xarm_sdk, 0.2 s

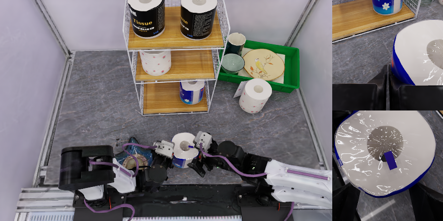R 137 -51 85, 43 78 -46, 88 -48 1, 76. L 183 39 81, 93 -35 -13, -35 -94 -1, 0. Camera -155 24 956, 49 3 -87, 0 -100 -3
right.set_servo_cartesian([136.7, -51.1, 85.0, 179.0, -62.5, 62.1])
right.set_gripper_position(768)
left.set_servo_cartesian([183.1, 38.7, 80.8, -175.0, -82.5, -25.4])
left.set_gripper_position(0)

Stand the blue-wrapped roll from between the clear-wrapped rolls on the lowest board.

right.set_servo_cartesian([180.1, -13.8, 124.3, 181.0, -73.5, 64.4])
right.set_gripper_position(771)
left.set_servo_cartesian([227.1, 22.7, 106.0, -206.5, -84.5, -1.1])
